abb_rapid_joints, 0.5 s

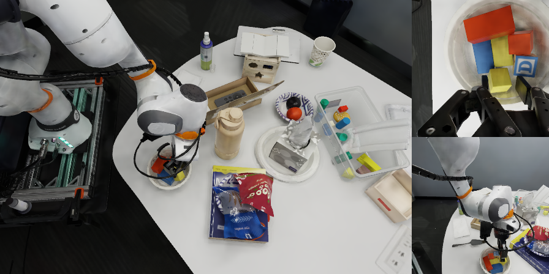R joints -8 15 -12 -143 -27 149 48, 393 -184 68, -21 -22 -95, 67 67 -30, 43. Camera 468 -508 918, 3 46 -88, 100 -6 0
MoveAbsJ [-7.9,14.8,-11.8,-142.6,-26.5,148.6,48.5], vmax, fine, tool0;
g_MoveTo 42.7;

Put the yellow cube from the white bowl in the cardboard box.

MoveAbsJ [-7.2,17.6,-13.0,-141.6,-29.2,150.0,51.7], vmax, fine, tool0;
g_MoveTo 42.4;
